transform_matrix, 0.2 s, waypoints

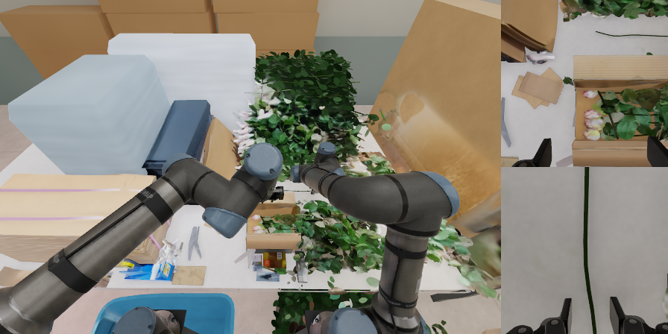R 637 -361 21, 0 0 -100, 100 -2 0, 37. L 332 -45 374, 34 1 -94, 1 -100 0, 87. Camera -54 -23 947, 68 1 -73, 1 -100 0
right matrix: 0.024 1.000 -0.001 0.637 1.000 -0.024 -0.003 -0.361 -0.003 -0.001 -1.000 0.021; gripper: 0.037
left matrix: 0.941 0.014 0.338 0.332 0.013 -1.000 0.007 -0.045 0.338 -0.003 -0.941 0.374; gripper: 0.087

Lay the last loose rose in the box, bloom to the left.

right matrix: 0.015 1.000 0.006 0.638 1.000 -0.015 -0.006 -0.360 -0.006 0.006 -1.000 0.015
left matrix: 0.942 0.015 0.337 0.332 0.013 -1.000 0.008 -0.045 0.337 -0.004 -0.942 0.374
